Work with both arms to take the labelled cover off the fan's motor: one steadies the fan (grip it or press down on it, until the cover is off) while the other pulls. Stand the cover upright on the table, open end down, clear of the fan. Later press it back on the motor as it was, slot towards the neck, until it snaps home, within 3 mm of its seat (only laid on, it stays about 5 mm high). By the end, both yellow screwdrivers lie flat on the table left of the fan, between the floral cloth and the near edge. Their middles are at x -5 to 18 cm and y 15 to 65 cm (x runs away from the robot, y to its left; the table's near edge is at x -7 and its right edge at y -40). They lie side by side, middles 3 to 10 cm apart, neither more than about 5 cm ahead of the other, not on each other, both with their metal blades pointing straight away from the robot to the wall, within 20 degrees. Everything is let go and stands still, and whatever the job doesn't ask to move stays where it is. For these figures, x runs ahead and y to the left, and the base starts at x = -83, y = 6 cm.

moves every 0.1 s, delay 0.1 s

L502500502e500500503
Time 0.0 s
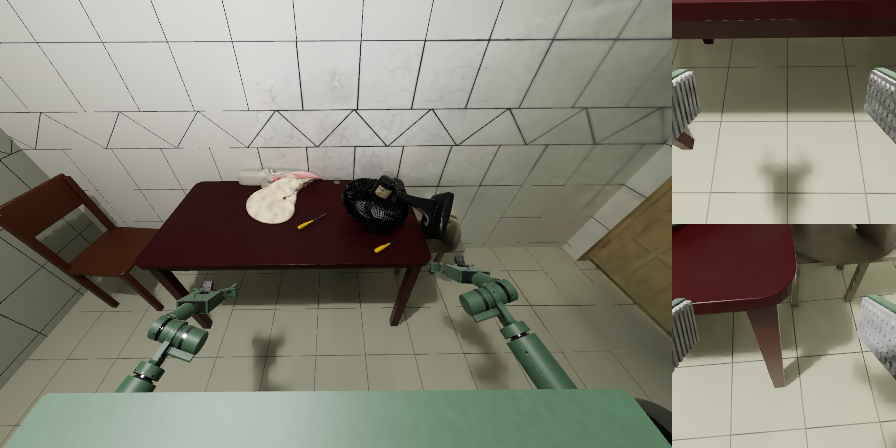C543 R606688390501566575600503495086e610642250 L389700375497566575600502502086e387644236 E500543

L509500508498502500500e501500513
L519499515495506500500e503499527
L528495522493509500500e504497538
L538490527492511500500e505493548
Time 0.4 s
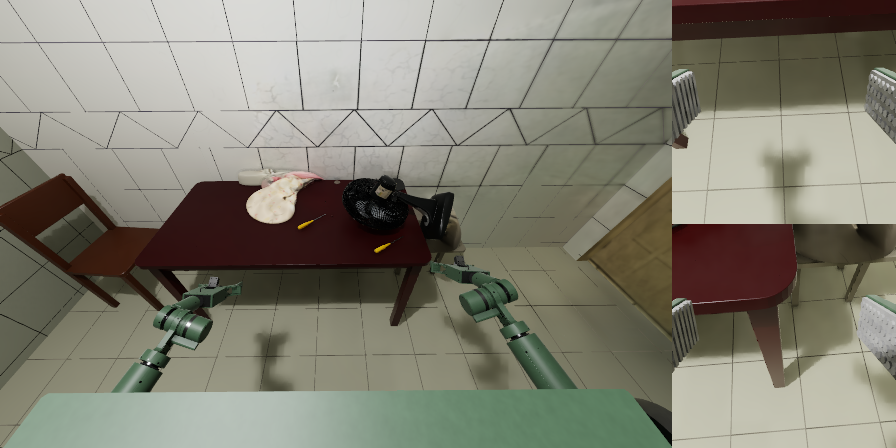C543 R606688390501566575600503495086e610642250 L397701380503572569600502493086e388643246 E500543

L548482529492515500500e506489555
L556473527491520500500e506482561
L561464522491525501500e506475564
L562452516492528502500e507467565
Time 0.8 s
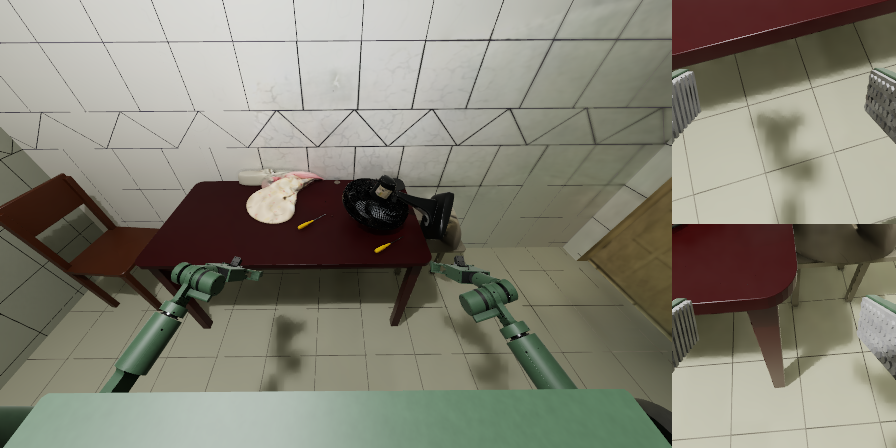C543 R606688390501566575600503495086e610642250 L421691390522582553593500463086e391635270 E500543

L561443508493531503500e508460563
L556436498495533504500e508453559
L548432489496534505500e507449552
L539430482496534505500e507445547
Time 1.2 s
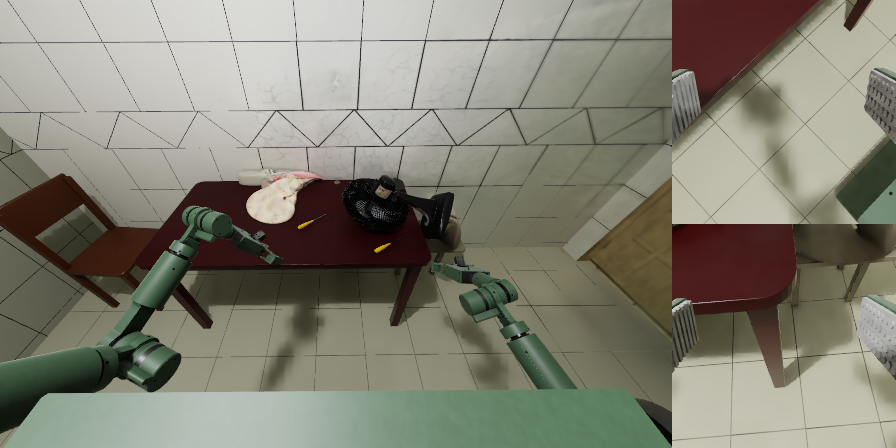C543 R606688390501566575600503495086e610642250 L446665387537588528562499422086e394617295 E500543

L528431476497533505500e507444539
L518435474499530506500e506448530
L511443475499526505500e505453523
L506453478499521504500e505461516
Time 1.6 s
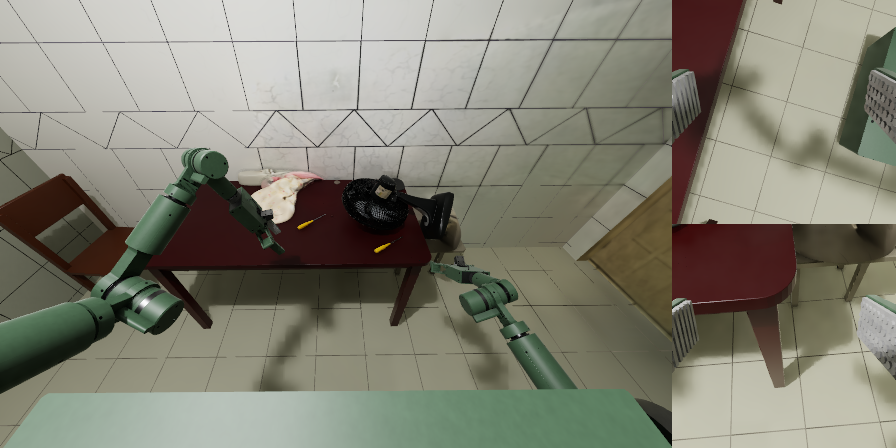C543 R606688390501566575600503495086e610642250 L455638375538592506519498402086e397596309 E500543

L502465483500515503500e503472510
L500481490500509502500e501484505
L500493497500503501500e501494502
hold
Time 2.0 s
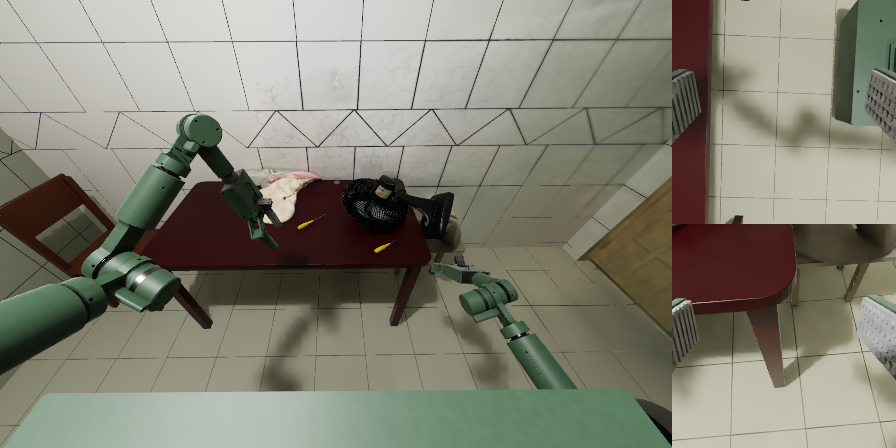C543 R606688390501566575600503495086e610642250 L456629370535594500504498400086e398587313 E500543

hold
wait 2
R498499500e500500501
R493499501500501503500e499499502
R487498503500503507500e497499505
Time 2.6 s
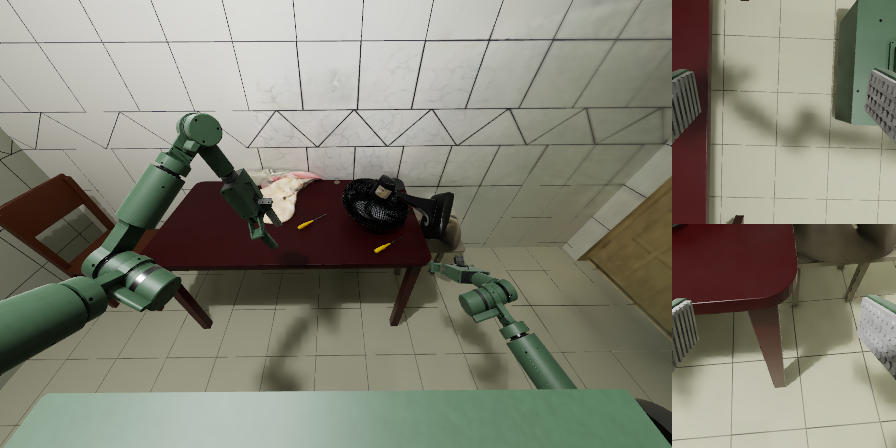C543 R605688390501567575600505494086e609642251 L456629370535594500504498400086e398586313 E500543

R480496504499504509500e495499507
R474495505499504511500e494498509
R468493506499505514500e493498510
R463492506497506516500e491497513
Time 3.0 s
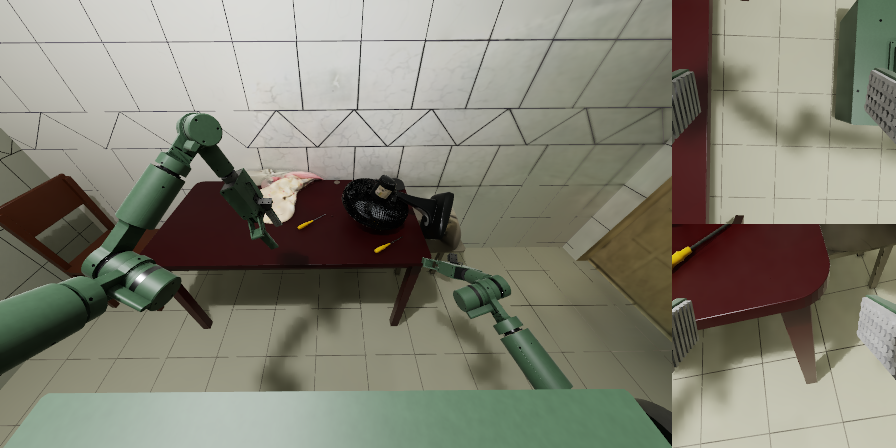C543 R592686392493568573595526485086e607641255 L456629370535594500504498400086e398586313 E500543

R459490506497506517500e490496514
R454488506497507518500e490496514
R451487505495507519500e489495516
R448484503494507520500e488494516
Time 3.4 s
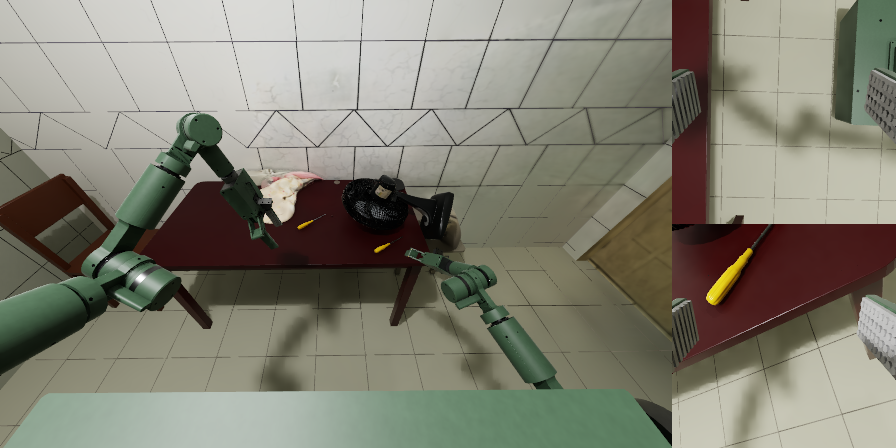C543 R574681394482569571584548474086e603639260 L456629370535594500504498400086e398586313 E500543

R446482502494508521500e487494516
R444481500493508521500e487493516
R443480497491508521500e486492517
R443479495490507520500e486491517
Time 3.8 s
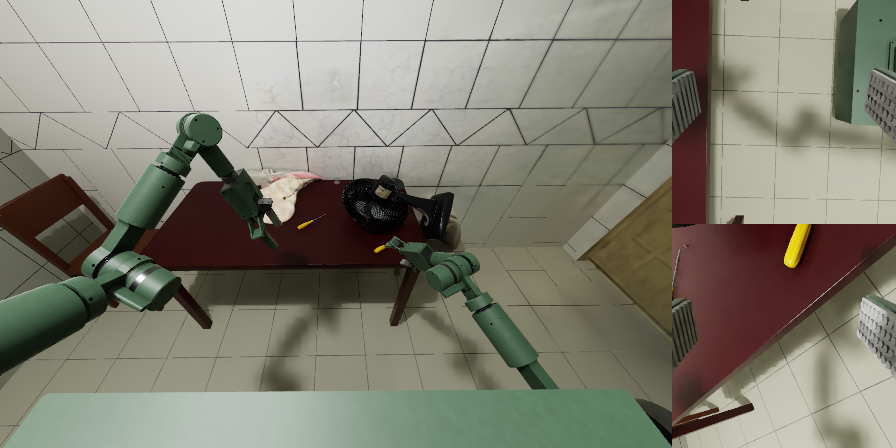C543 R549674394468569566559568457086e597636267 L456629370535594500504498400086e398586313 E500543

R444477493490507519500e486490517
R445476491489507519500e486490516
R446477489488507518500e486489516
R449477487487507516500e486488516
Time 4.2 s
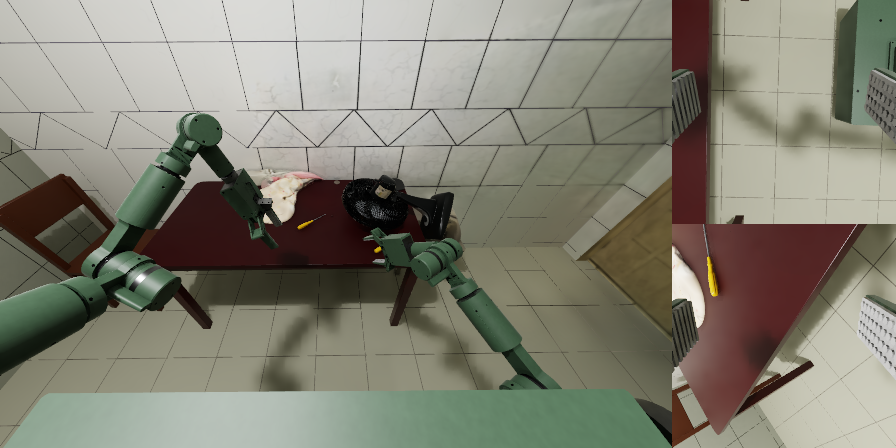C543 R524664389455568558532573439086e591632274 L456629370535594500504498400086e398586313 E500543

R451477484487506515500e487488514
R454477483488506513500e487489513
R458479483488505511500e488489512
R461481482488505510500e488489511
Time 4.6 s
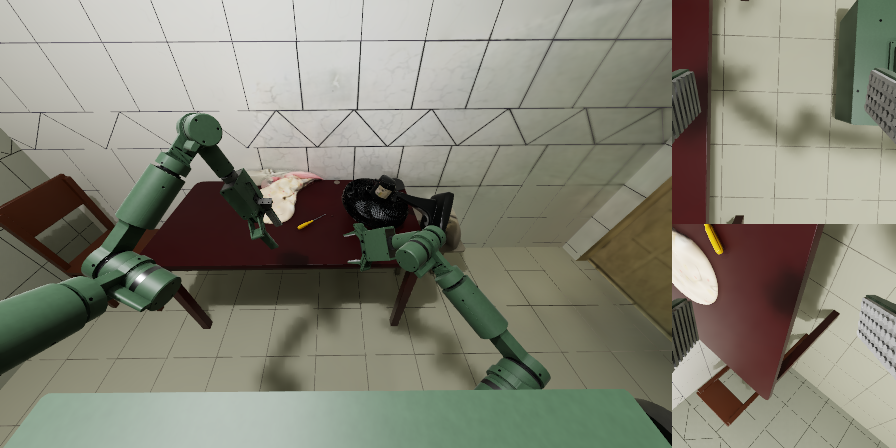C543 R504655382446569548511563423086e585627280 L456629370535594500504498400086e398586313 E500543

R465482482488505509500e489490509
R469484483489504508500e491490508
R474486484491504507500e492492507
R478488485492503505500e493493505
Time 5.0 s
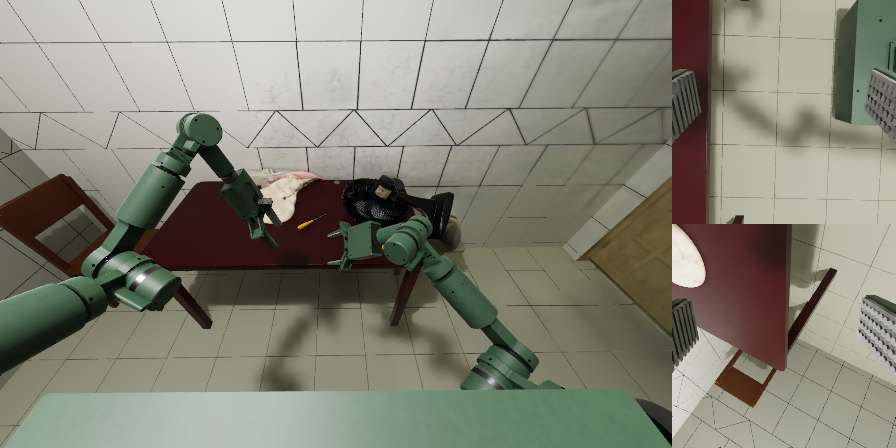C543 R490648374440569541497549413086e581623284 L456629370535594500504498400086e398586313 E500543

R482490487493503504500e493492506
R486491490494502503500e495494504
R490494492496501502500e496495503
R494496496e498498501
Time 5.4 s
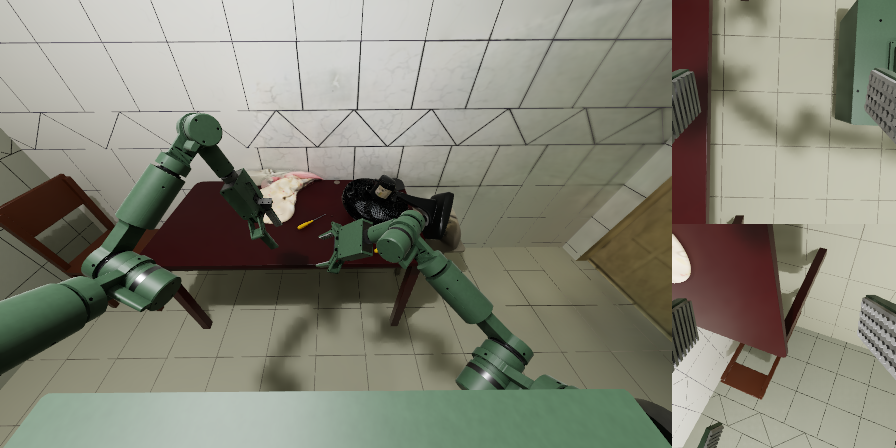C543 R484644369438569536492540409086e579620286 L456629370535594500504498400086e398586313 E500543

R498499499e499499501
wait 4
B505498499
B509496497
B514494496
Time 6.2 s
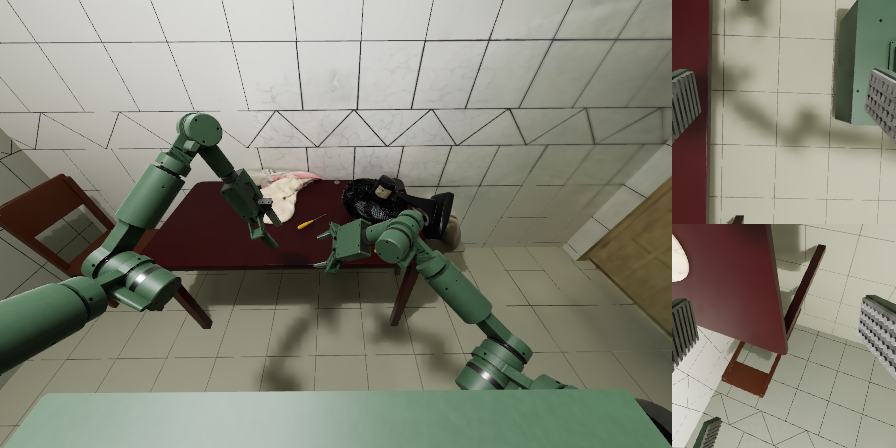C543 R483644370438569536492540409086e579620287 L456629371535594500504498400086e399586315 E500543

B517492495
B517492494
B517491494
B517491494
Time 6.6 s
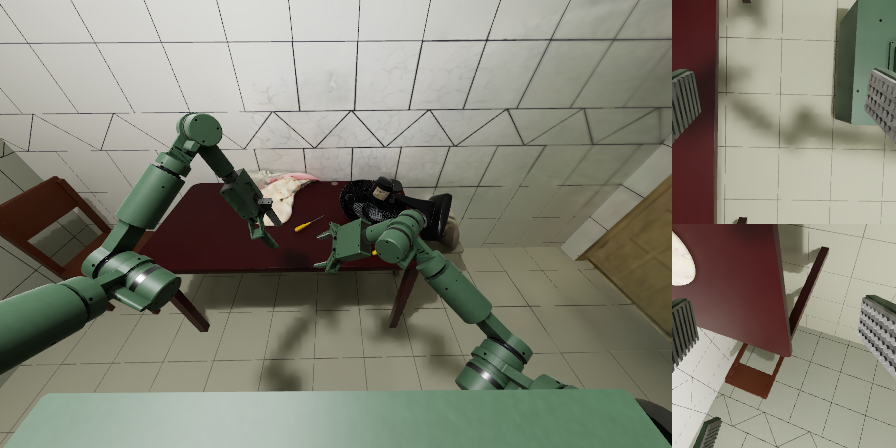C543 R484644371438569536492540409086e580620289 L457628372535594500505498400086e400586315 E500543

B517491494
B517491494
B517492494
B517492494
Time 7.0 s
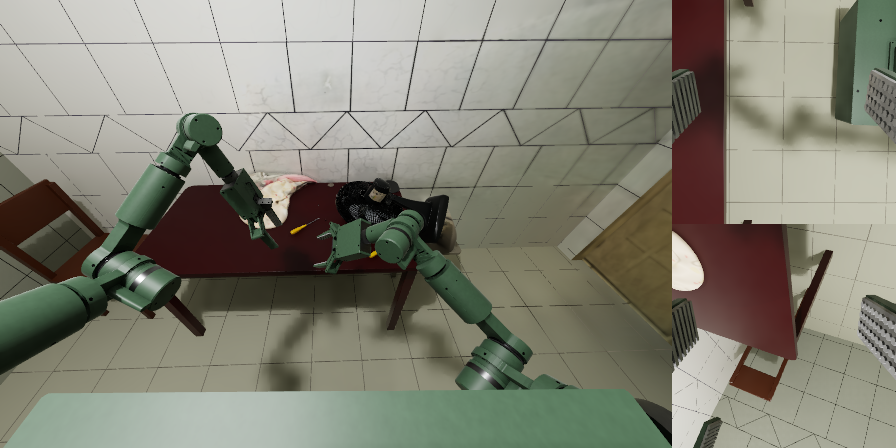C543 R482643372437569535493540409086e578619291 L454628373535594500506498400086e398586315 E500543

B517492494
B517492494
B517491494
B517491494
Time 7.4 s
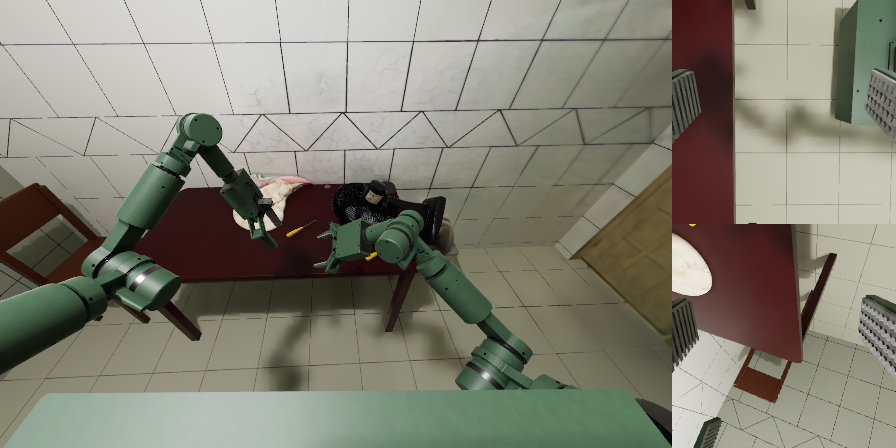C542 R484642373438569536492540409086e580618291 L457627374535594500505498400086e399585317 E500543

B518491495
B518491494
B518492494
B517492494
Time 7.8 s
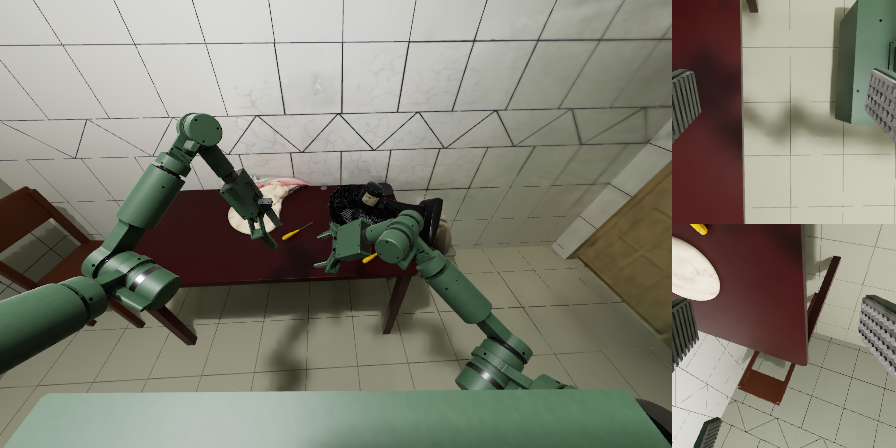C543 R483641373438569536492540409086e579617290 L456626374535594500505498400086e398583317 E500543

B517492494
B517492494
B517491494
B517491494
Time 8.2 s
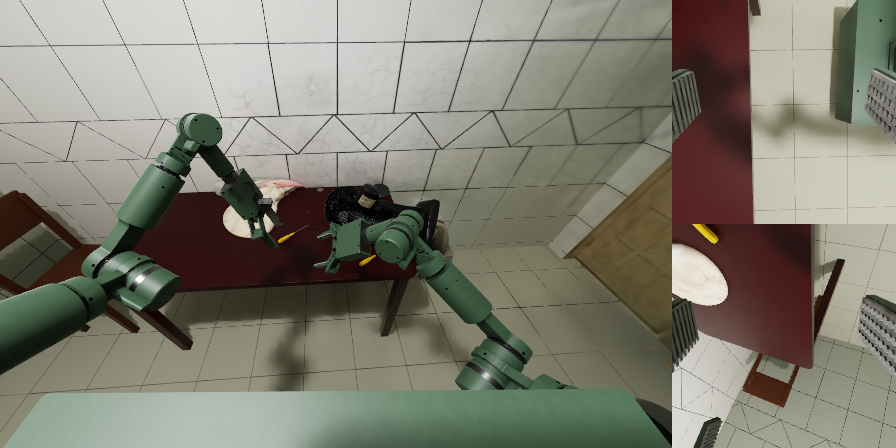C543 R485643373437569536493540409086e581619291 L457627374535594500505498400086e400585316 E500543

B517491495
B517491494
B517492494
B518492494
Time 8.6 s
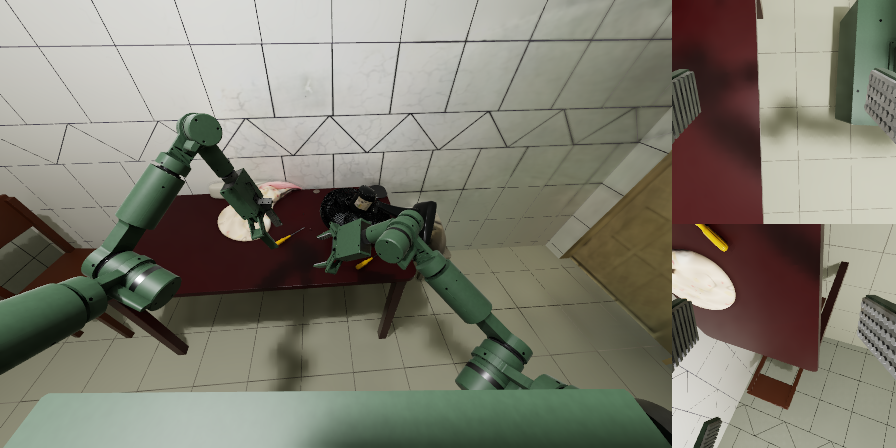C543 R485644371438569536491540409086e580620288 L457628372535594500504498400086e400586315 E500543

B518492494
B518491494
B517491494
B517491494
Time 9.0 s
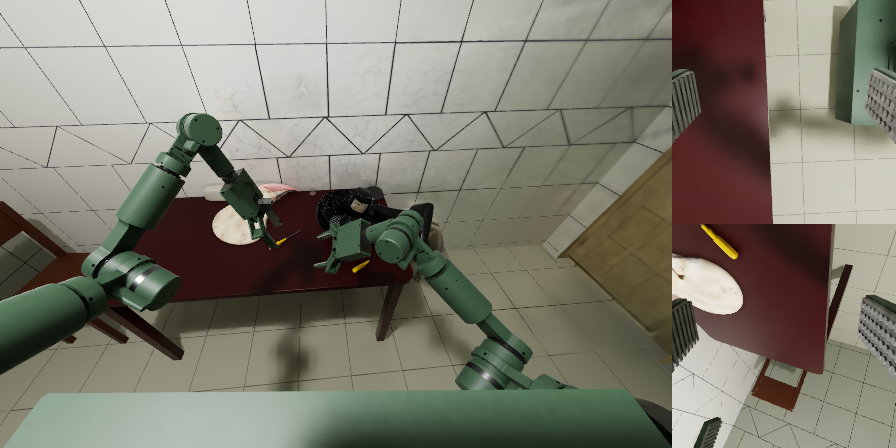C542 R485642370437569536493540409086e581618288 L457626370535594500506498400086e400584313 E500543

B517492494
B517492494
B517492494
B517491494
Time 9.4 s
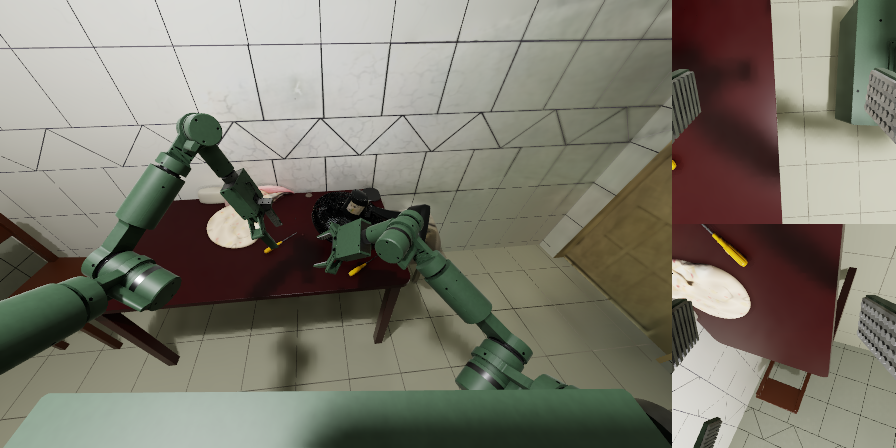C543 R482644375438569536492540409086e578620293 L455629376535594500505498400086e398587319 E500543

B517491495
B518491495
B518491494
B518492494
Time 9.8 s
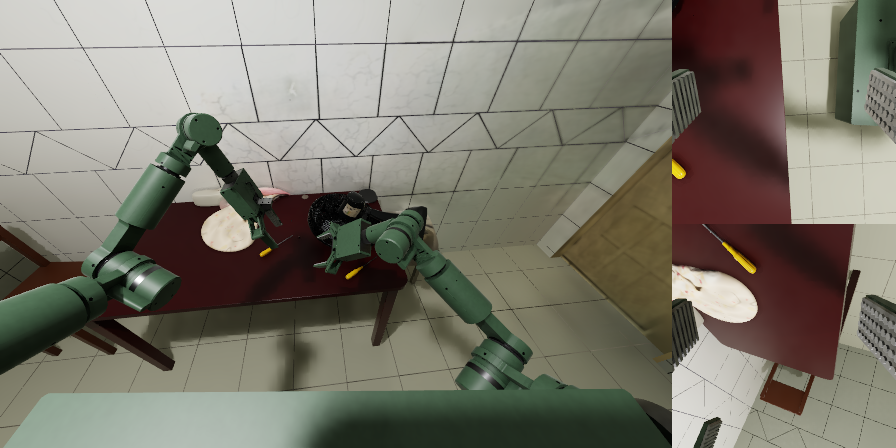C543 R485644371438569536492540409086e581620288 L458629372535594500505498400086e400587315 E500543

B517492494
B517492494
B517492494
B517491494
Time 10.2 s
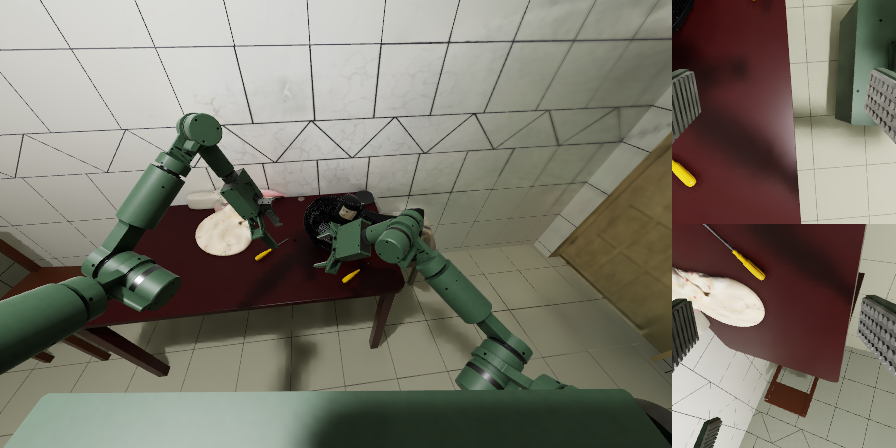C543 R484641372438569536492540409086e579617289 L457625373535594500504498400086e399583316 E500543

B517491494
B517491494
B517491494
B518492494
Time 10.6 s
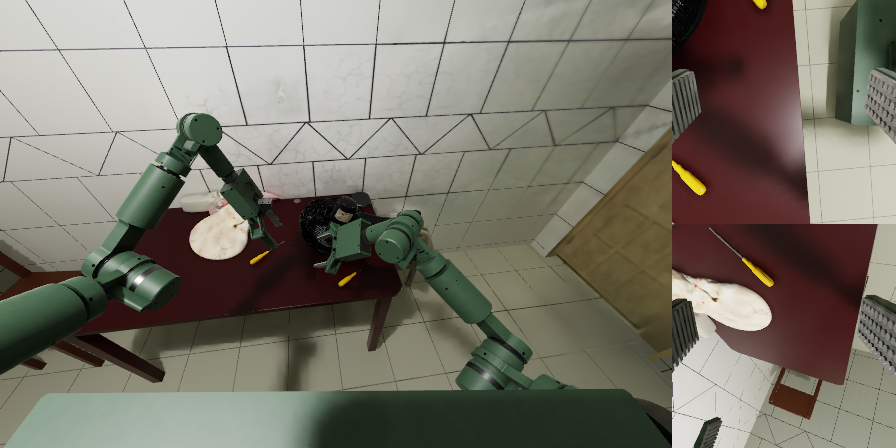C543 R485645374437569535493540409086e581621293 L457629374535594500506498400086e400587317 E500543

B518492494
B518492494
B517492494
B517491494
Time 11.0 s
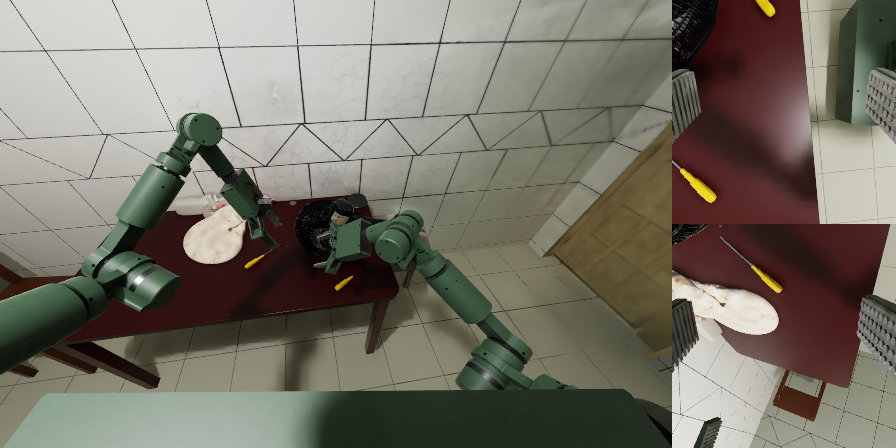C542 R488644374437569536493540409086e584620292 L460628374535594500506498400086e403586317 E500543

B517491494
B517491494
B518492494
B517492495
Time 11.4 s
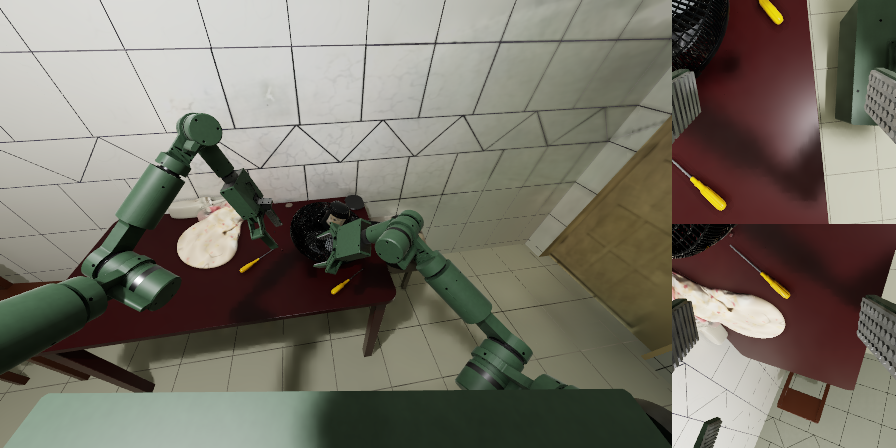C543 R485643374437569536493540409086e581619292 L458627374535594500505498400086e401585317 E500543

B517492495
B517492494
B517491494
B518491494
